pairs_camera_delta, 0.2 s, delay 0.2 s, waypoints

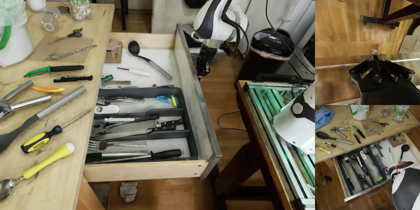R 189 -123 879, -19 75 63, 9 65 -75, 0. Camera 666, 6 -65 -76

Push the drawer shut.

position x=-46 y=+3 z=-5 rotation rx=-0.4 ry=+0.6 rz=+0.7 grip=+1
